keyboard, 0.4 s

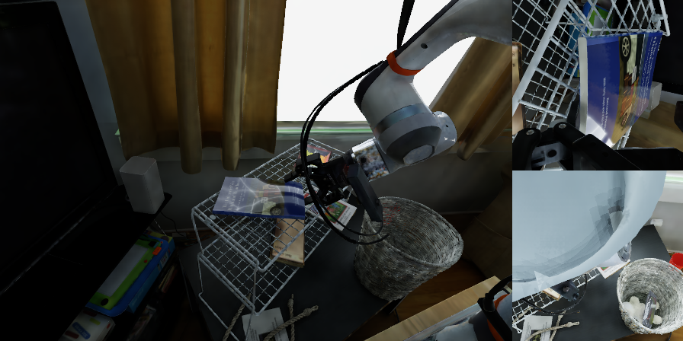R 121 424 467, -78 62 8, -62 -78 6, 88. Camera 869, 4 61 79, 100 -6 0

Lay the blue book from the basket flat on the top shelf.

> d51 r50 s7 x1
